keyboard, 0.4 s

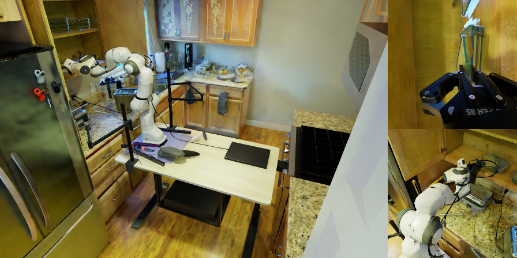R -1060 516 1929, -75 9 65, 6 100 -7, 13. Camera 1090, 0 50 86, 100 0 0

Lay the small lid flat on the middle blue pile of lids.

> d2 f6 w22 k1 l1 x13
